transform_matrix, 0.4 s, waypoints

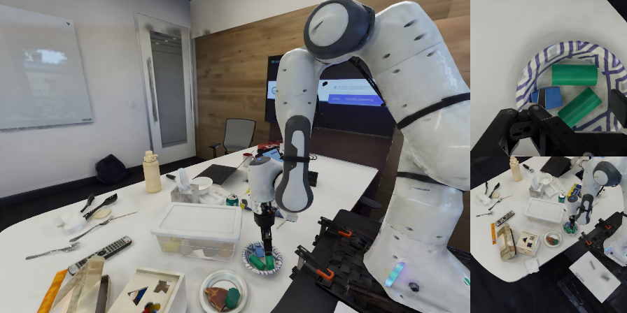R 347 47 81, -12 -11 -99, -61 79 -1, 68. Camera 85 557 621, 61 -72 -32, -76 -65 3
matrix: -0.780 -0.614 -0.122 0.347 -0.605 0.789 -0.106 0.047 0.161 -0.009 -0.987 0.081; gripper: 0.068

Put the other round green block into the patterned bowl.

matrix: -0.771 -0.621 -0.139 0.339 -0.612 0.783 -0.110 0.044 0.178 0.001 -0.984 0.128
